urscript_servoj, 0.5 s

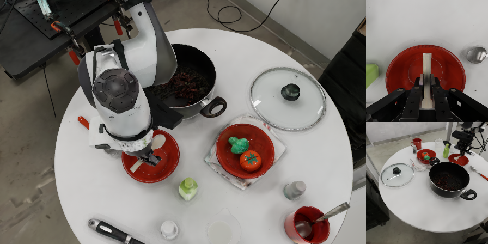R joints -14 56 -7 -91 8 143 62, 627 -229 89, -4 1 -100, -100 -7 4, 12. Camera 878 -336 774, -32 34 -89, 74 68 -1
servoj([-0.2448, 0.9732, -0.1153, -1.5809, 0.1454, 2.5024, 1.0796])
rq_move(221)

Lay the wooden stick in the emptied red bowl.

servoj([-0.2475, 1.0160, -0.1006, -1.5846, 0.1432, 2.5802, 1.0537])
rq_move(255)
